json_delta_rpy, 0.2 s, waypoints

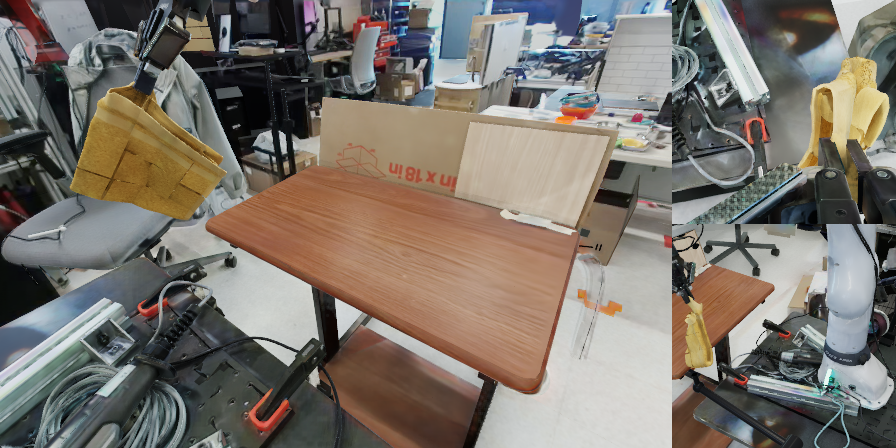R 384 199 270, -63 10 -77, 14 99 1, 9. Camera 196 -318 332, 61 58 -54, 65 -75 -7

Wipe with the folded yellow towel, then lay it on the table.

{"arm": {"position": {"x": 50.3, "y": -10.6, "z": -7.0}, "rotation": {"roll": -1.2, "pitch": 0.0, "yaw": 14.0}, "grip": 0.00}}
